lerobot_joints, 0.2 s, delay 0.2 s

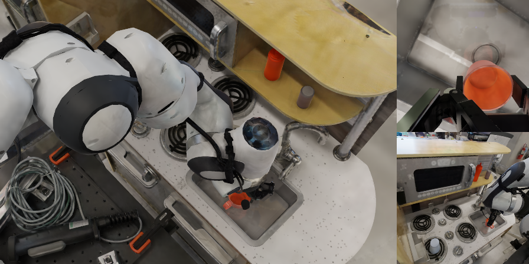R joints 5 67 -17 -99 40 156 107, 558 -148 -12, -4 1 -100, 55 -84 -3, 58. Camera 229 -361 1155, 29 32 -90, 74 -67 0
{"j1.pos": 4.9, "j2.pos": 66.6, "j3.pos": -16.8, "j4.pos": -98.5, "j5.pos": 40.1, "j6.pos": 155.8, "j7.pos": 106.8, "grip.pos": 67}

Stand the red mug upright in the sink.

{"j1.pos": 3.6, "j2.pos": 70.2, "j3.pos": -15.6, "j4.pos": -95.0, "j5.pos": 41.8, "j6.pos": 158.0, "j7.pos": 107.4, "grip.pos": 21}
